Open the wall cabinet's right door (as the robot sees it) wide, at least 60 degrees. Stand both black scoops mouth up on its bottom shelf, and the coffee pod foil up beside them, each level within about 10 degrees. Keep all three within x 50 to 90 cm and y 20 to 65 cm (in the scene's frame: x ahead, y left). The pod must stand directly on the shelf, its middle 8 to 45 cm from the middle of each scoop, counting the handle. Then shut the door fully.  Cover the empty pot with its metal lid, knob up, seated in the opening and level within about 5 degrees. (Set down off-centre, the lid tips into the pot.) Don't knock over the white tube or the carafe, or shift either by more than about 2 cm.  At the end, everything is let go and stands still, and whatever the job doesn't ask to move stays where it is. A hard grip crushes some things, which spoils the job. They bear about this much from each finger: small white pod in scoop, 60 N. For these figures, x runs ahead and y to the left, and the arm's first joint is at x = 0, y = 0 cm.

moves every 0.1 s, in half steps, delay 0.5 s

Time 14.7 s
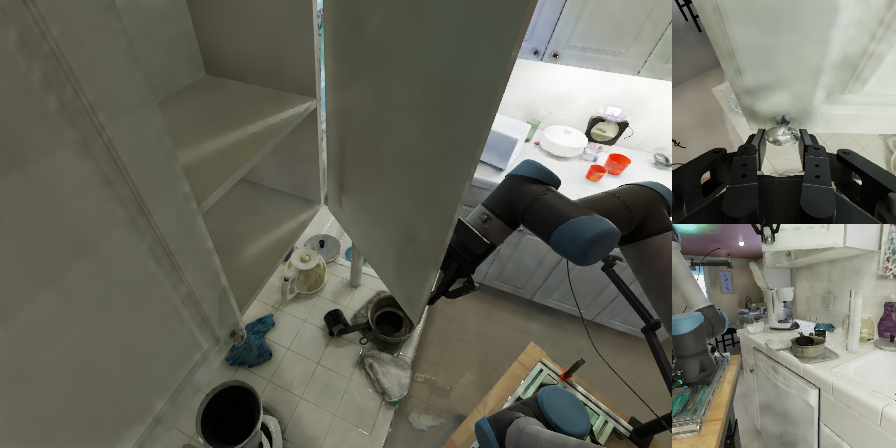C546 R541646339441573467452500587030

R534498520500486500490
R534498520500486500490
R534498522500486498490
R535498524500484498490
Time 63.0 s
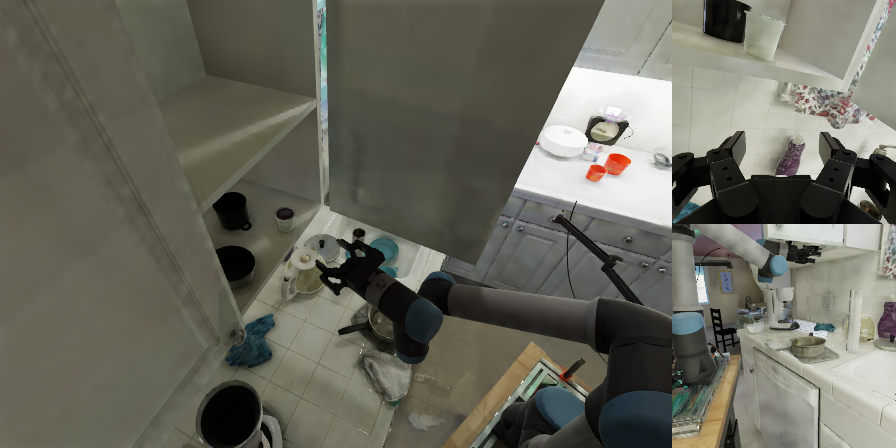C546 R494666381432516572567472569066

R601536576484430480500
R582500559482444481500
R561476544482458479500
R552464531486464478500
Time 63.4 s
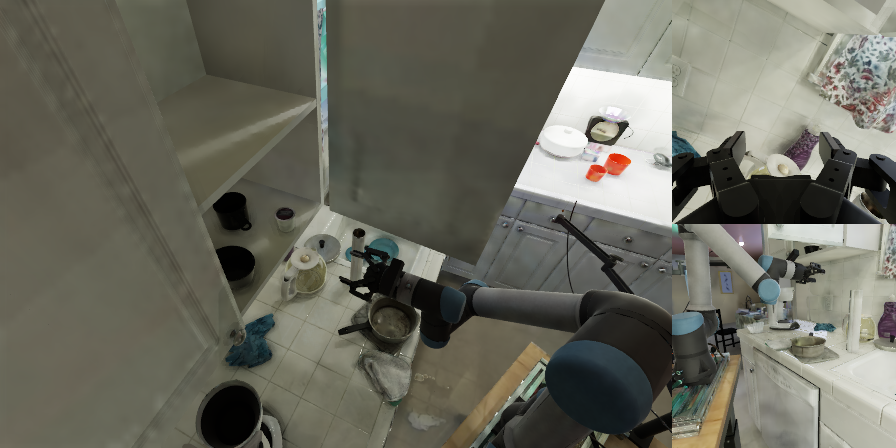C546 R505687387417517553542456580066

R549456524486466478500
R551446515486466478500
R555436511486466480500
R559420502486466480500
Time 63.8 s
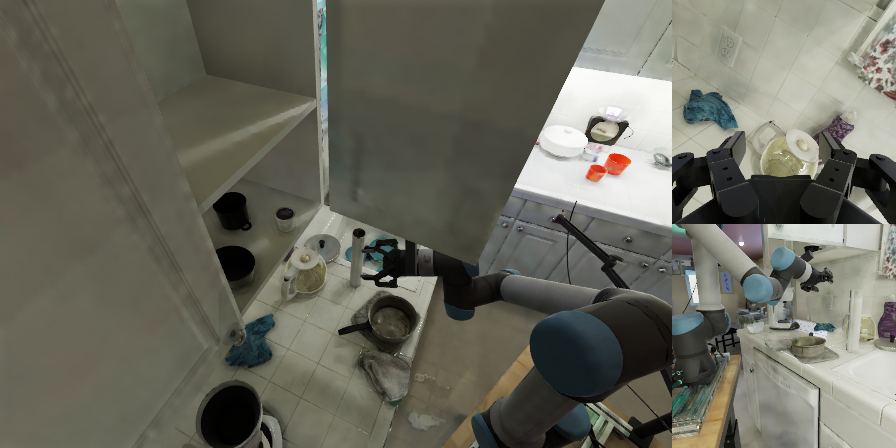C546 R517698397408532522507457590066

R562406495488466478500
R568386484485462474500
R573370475485458472500
R583348463482450469500
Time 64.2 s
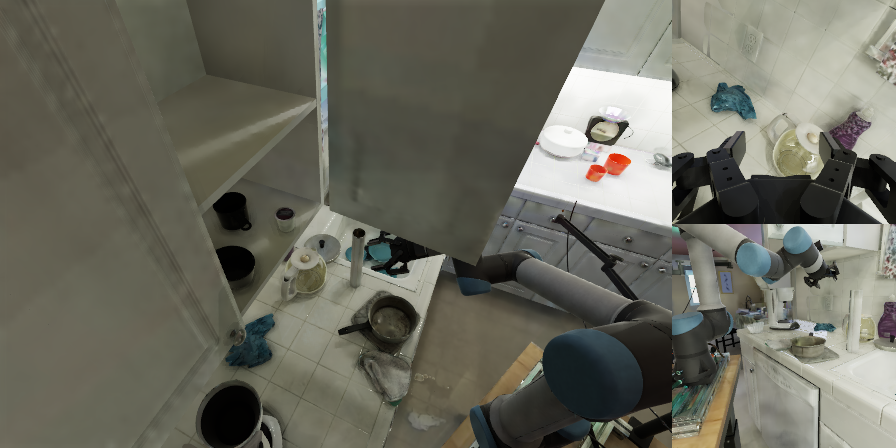C546 R524695402409542504488465593066

R589328454480444465500
R594318449475438464500
R598310444473436464500
R583334451476444468500
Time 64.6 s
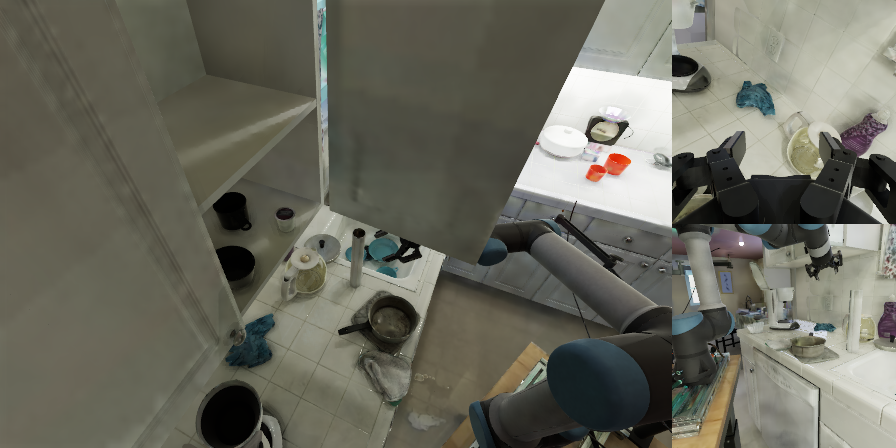C546 R530686403414550489472472592066

R566362462481456473500
R544406474487470482500
R526444485494482489500
R513470492497490494500
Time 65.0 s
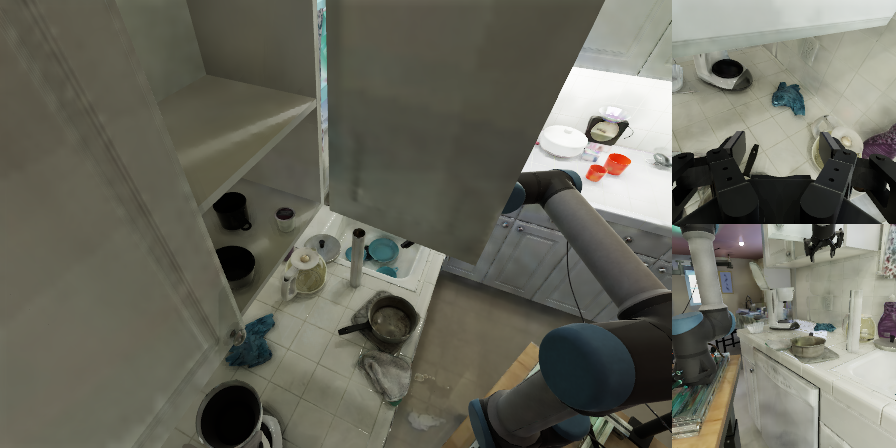C546 R539669400426559469452484586066

R505484495
R504492497
R502494498
hold
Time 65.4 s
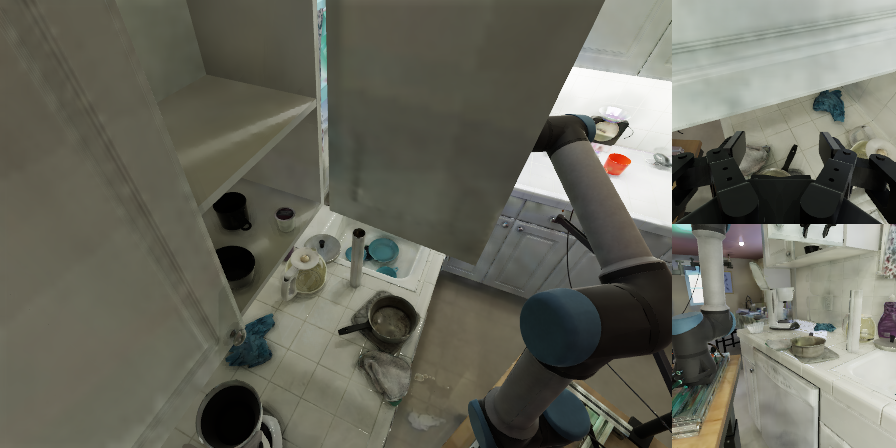C546 R548652395441564451435498576066

hold
hold
hold
hold
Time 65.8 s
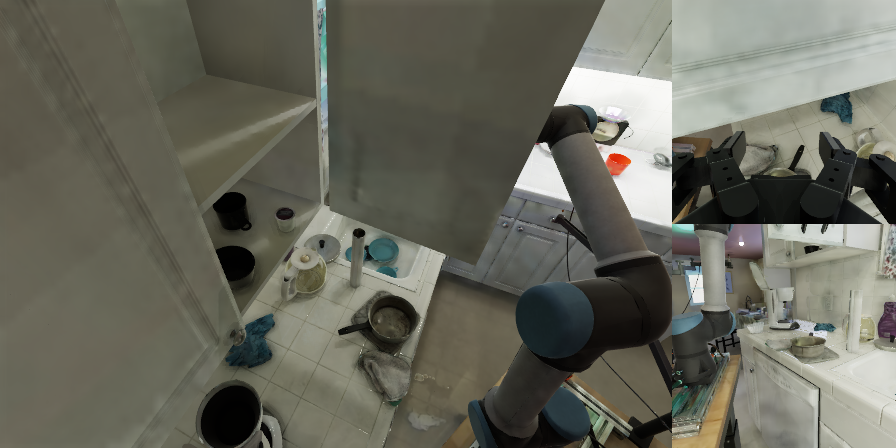C546 R549650395444564448433500574066

R489502482
R477502463
R471502448
R469500440500504500500
R462500423500518500500
R458500410500530500500
R440500393498542502500
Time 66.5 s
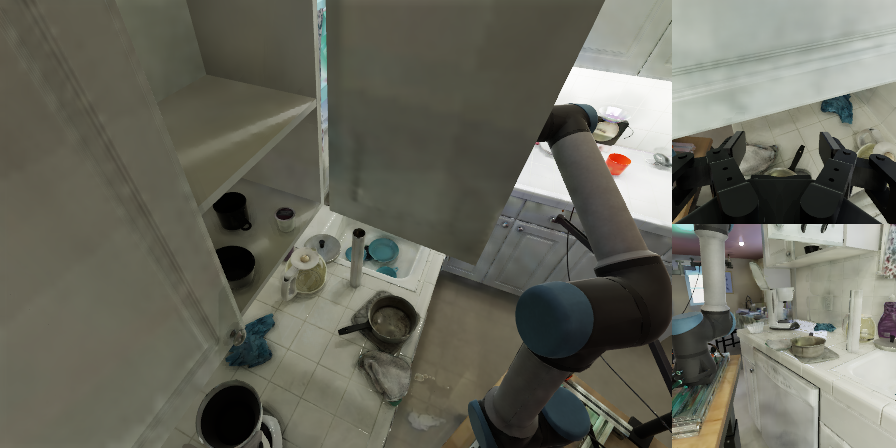C546 R549649394444564448432500573066

R428498381498548502500
R412498380498552502500
R401496379498552502500
R396496395498550502500
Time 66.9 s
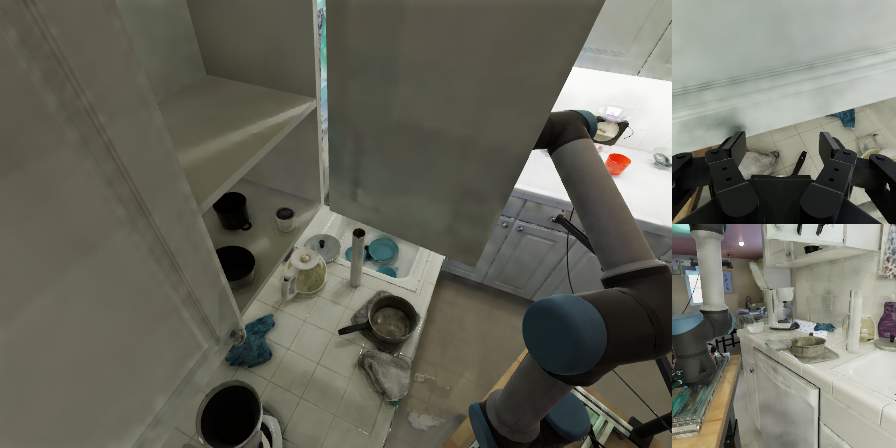C546 R545650388443564449434500575066

R396494407498546502500
R397494423498544502500
R399496433498542502500
R396496443498542502500
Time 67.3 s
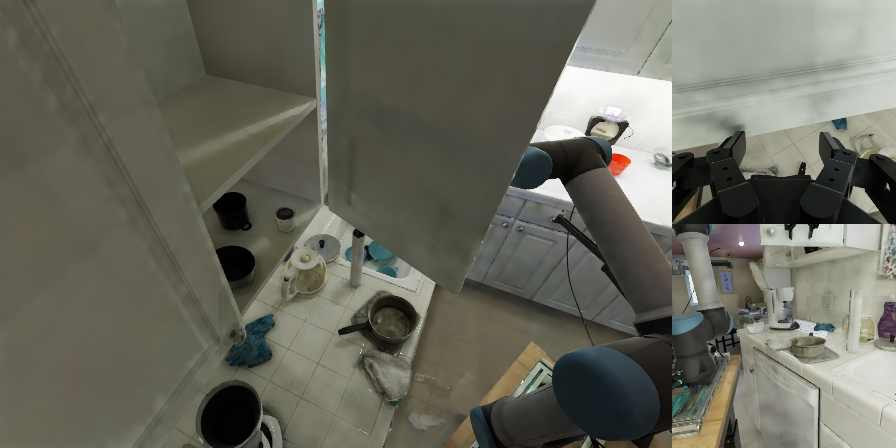C546 R536650375434564461449500586066

R394496450498542502500
R384496456499544504500
R375496461499544504500
R361498470499550504500
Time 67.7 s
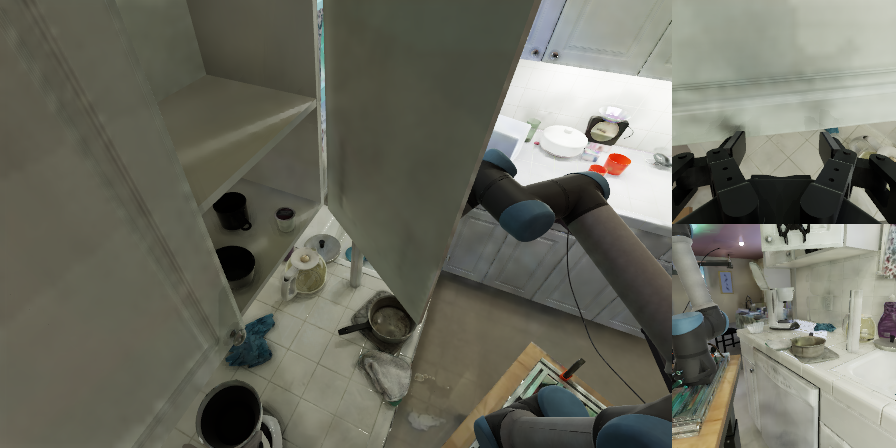C546 R525649365428564473465500594066

R348500478497554505500
R352502492498554502500
R360504503498554500500
R382504511498546500500
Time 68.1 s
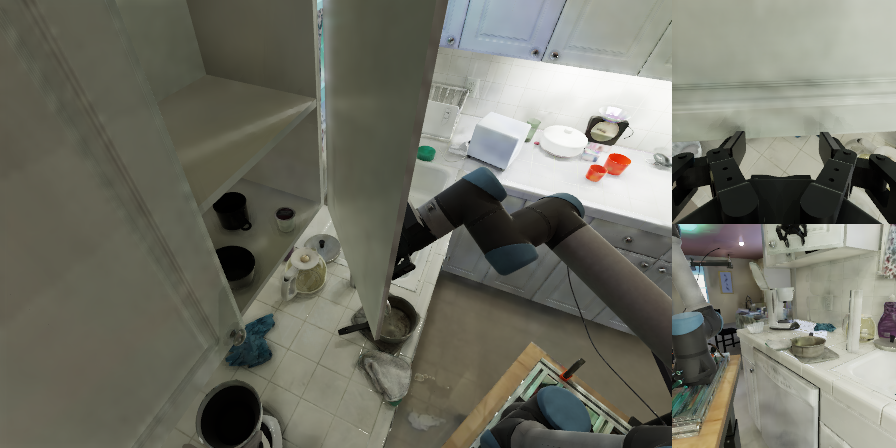C546 R511649358424564488484500599066

R402504518500540498500
R422504520500530498500
R436502519500524498500
R451502519500520500500
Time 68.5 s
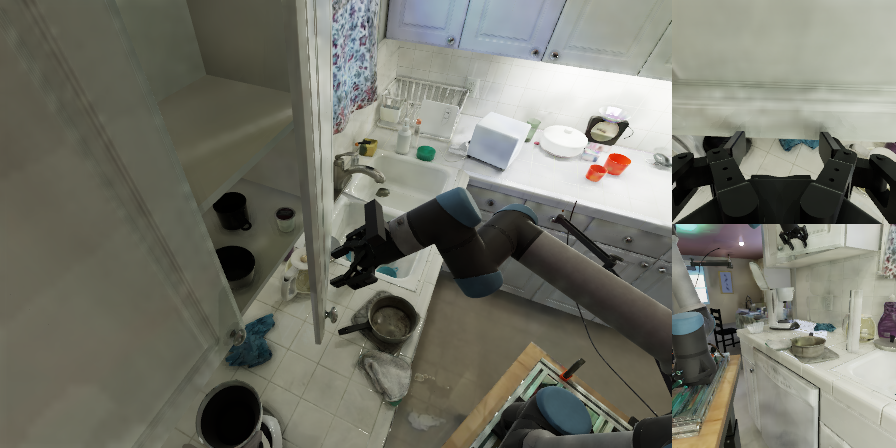C546 R494649356423563504505500600066

R460500517500516500500
R474500513500512500500
R483500509500508500500
R491500506
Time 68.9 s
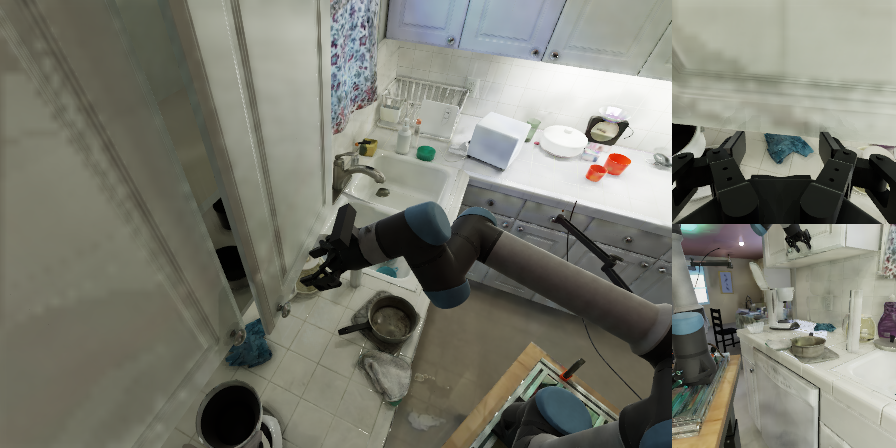C546 R481649358425564517522500598066

R494500503
R496500501
hold
hold
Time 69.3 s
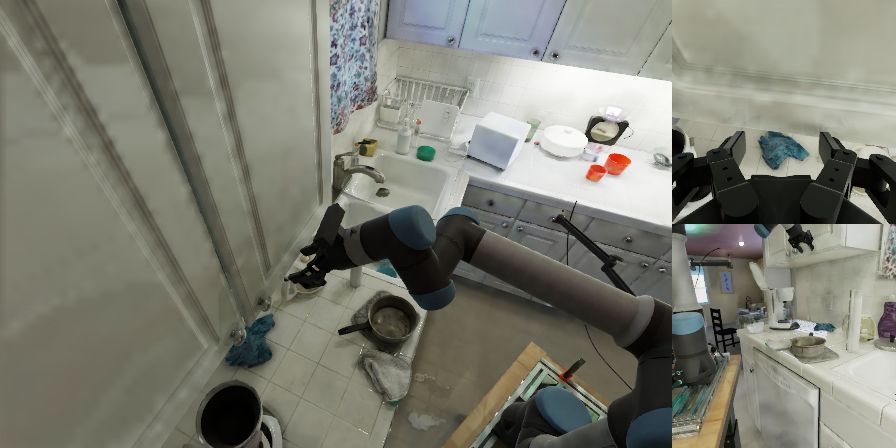C546 R476650359427564522528500596066

hold
R516478489500500502484
R537456479502500502484
R564466505491498497484
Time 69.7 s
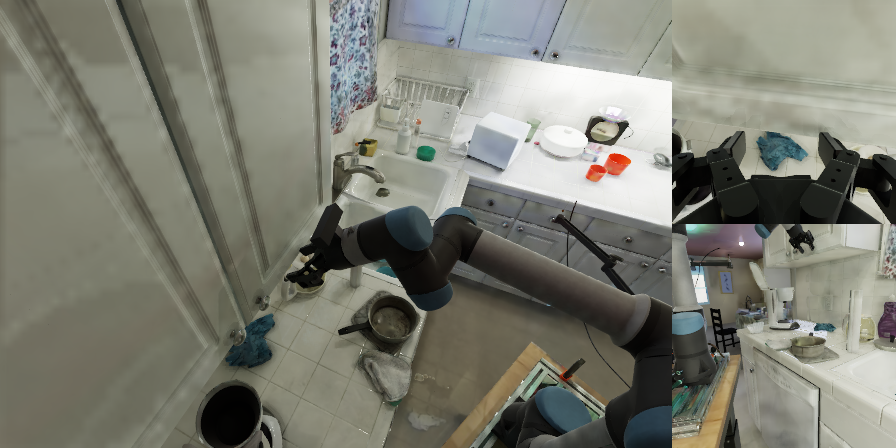C546 R476650360427565523530500595066

R587480531483494495490
R595528589474492490493
R595572635469490487500
R584604666469490487500
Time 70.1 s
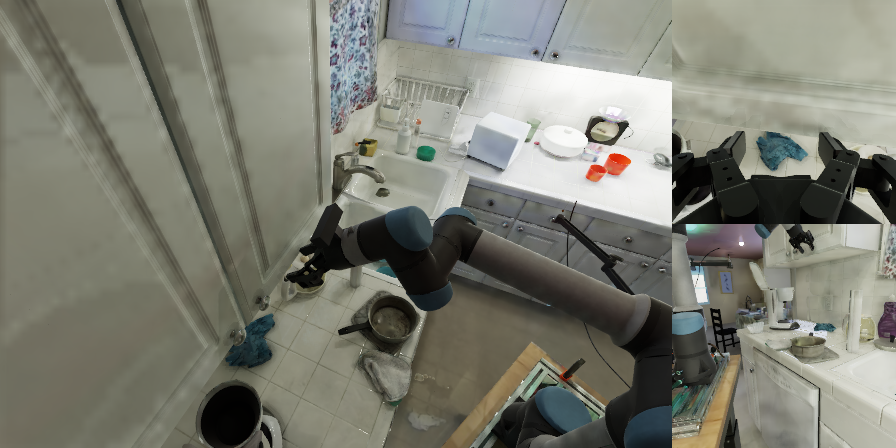C546 R476649360427564523530500595066

R575622682472490489500
R561632692474486492500
R549636696479484494500
R538636700481480497500
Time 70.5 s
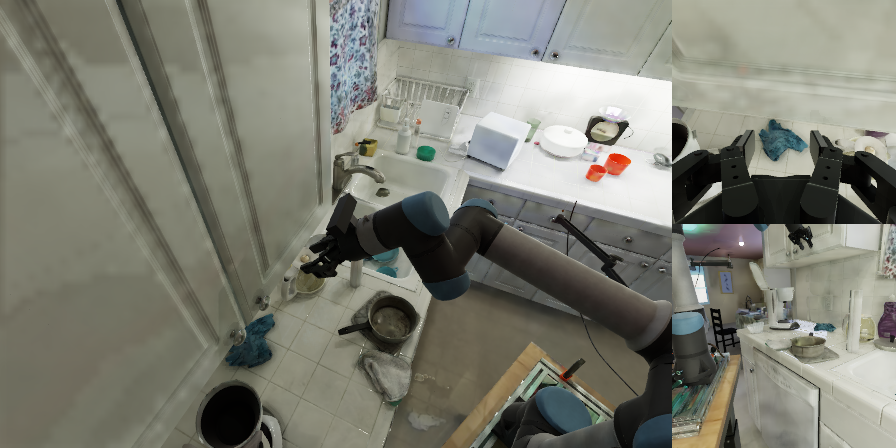C546 R485648363428567518528504596050

R528634704484478499500
R520632704487478498500
R512632705489478498500
R506634704491478497500
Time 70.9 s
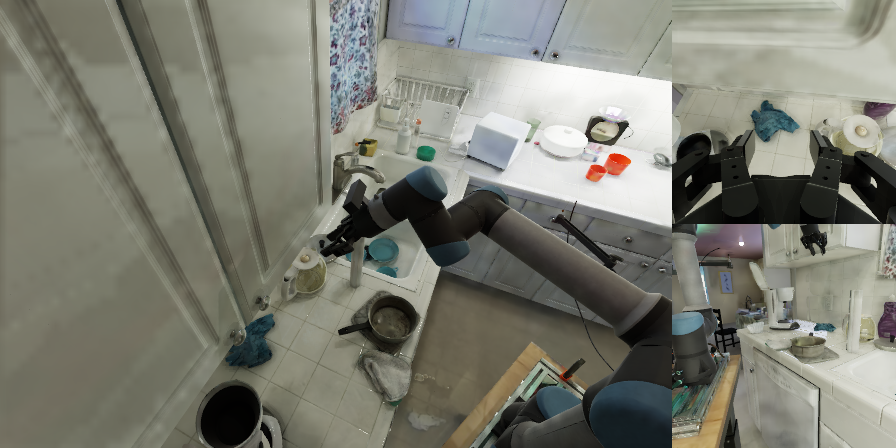C546 R493661384431572507524514596050

R502634703493478495500
R499638701495478497500
R499640699497478496500
R502646695502476500500
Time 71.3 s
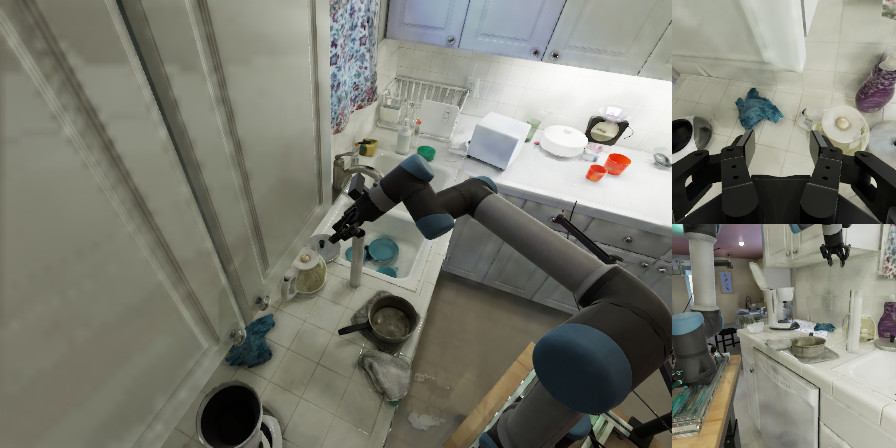C546 R496675405432573497516520597050

R503652690506476501500
R510664679516472507500
R516676668522468512500
R522676644529466515500
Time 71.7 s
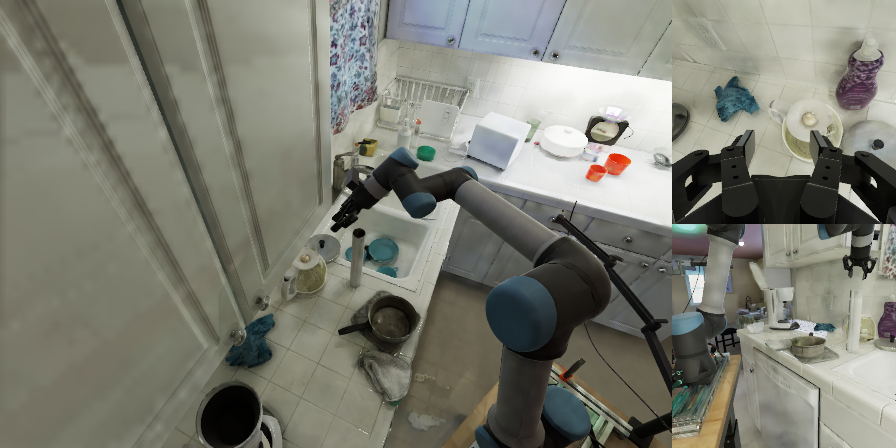C546 R497692432434574487507523597050

R526672625532466519500
R524646599529470517500
R520618580525476514500
R514580554518484511500
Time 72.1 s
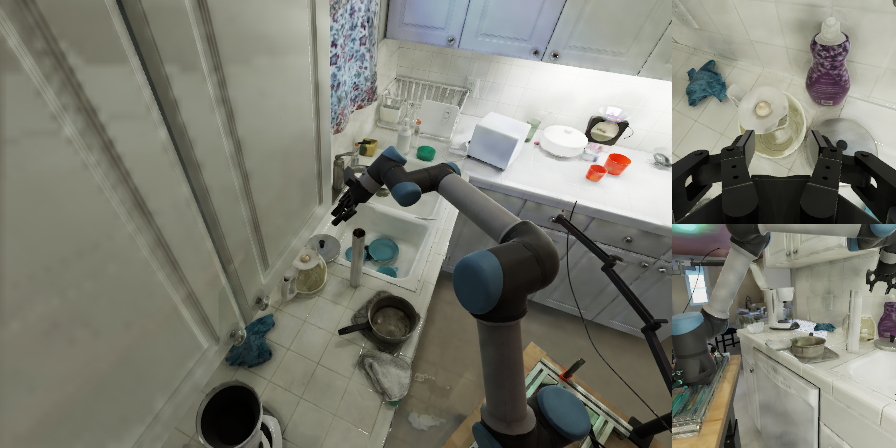C546 R497710455436574482496520598050

R510550535511492506500
R508528521507496503500
R504516511
R503508508
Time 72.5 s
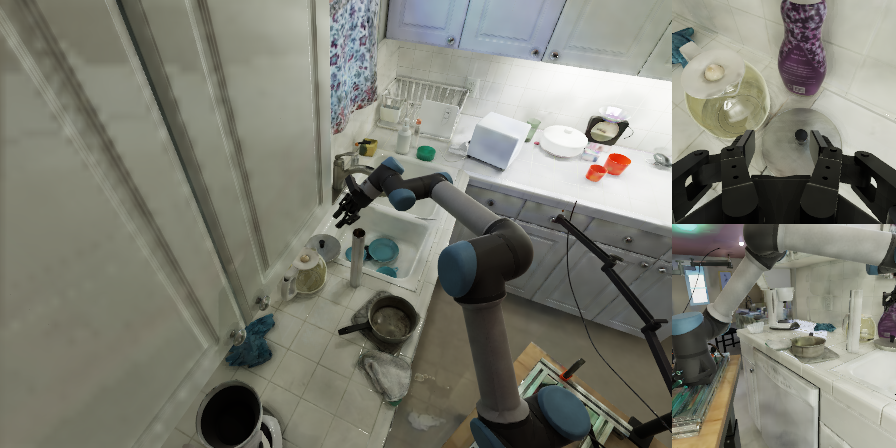C546 R499728469433572482483509598050

R503506506
R503504504
R503502504
hold
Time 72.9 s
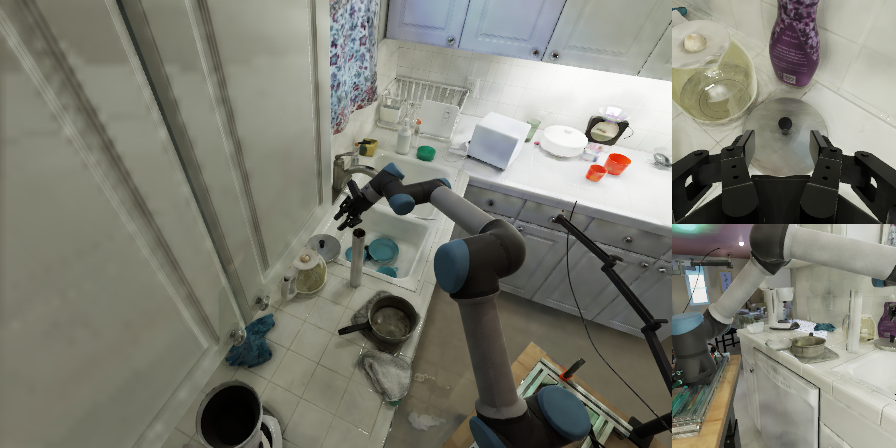C546 R500737475432571483476501597050

hold
hold
hold
hold
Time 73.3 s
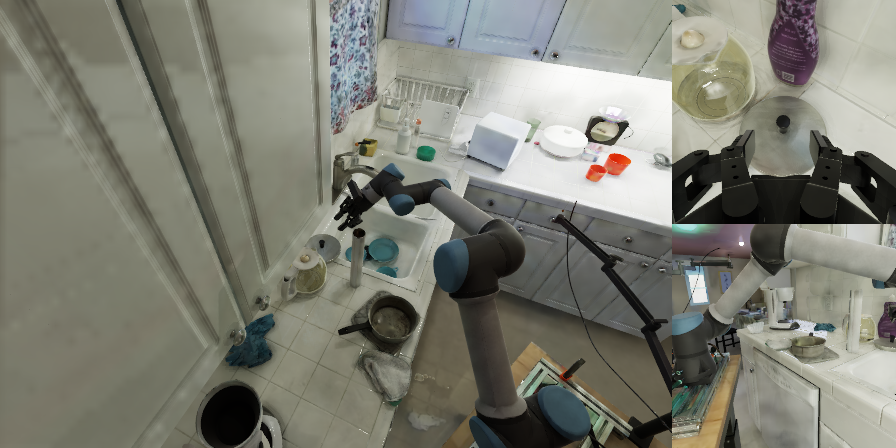C546 R500738476432571483476500597050

R481530493
R461558487
R438596481
R418624474
R418626474
R424620473
R431598476
